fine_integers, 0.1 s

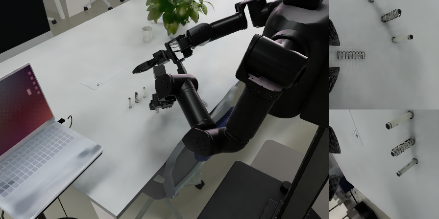R 642 16 153, 67 53 -51, -25 82 52, 32. L 486 57 42, 45 -40 -80, -66 -75 1, 31. Camera -136 901 945, 43 -62 -66, -82 -57 0
64204,1590,15283,-205,22126,7676,3196,48551,5746,4171,25973,-9804,8730,3096

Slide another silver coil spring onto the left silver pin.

66954,-936,16048,671,21905,10161,3242,48708,5708,4315,26008,-9768,8785,3164
